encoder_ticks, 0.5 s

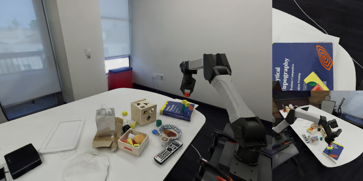R joints -45 146 129 -43 19 29, 387 -431 199, 11 -56 -82, -98 -19 0, 37. Camera 42 539 602, 61 -71 -36, -76 -65 -2
1539,3706,3513,1561,2260,2379,37

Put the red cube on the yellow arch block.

1530,3751,3534,1579,2253,2366,26
